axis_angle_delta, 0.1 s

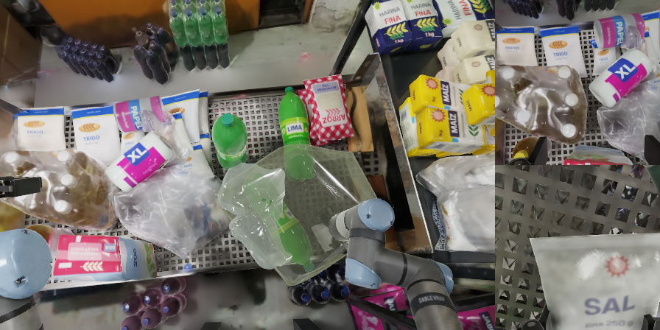R 444 -203 57, -6 16 -99, -94 -33 0, 71. L 524 481 494, 34 0 -94, 1 -100 0, 87. Camera 365 46 1082, 29 -1 -96, -3 -100 0

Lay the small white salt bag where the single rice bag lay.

right position: 1.7 0.4 0.8; rotation: 0.63 -0.61 -0.49 0.1; gripper: 3.1
left position: 0.0 0.0 0.0; rotation: 0.59 0.55 -0.59 0.1
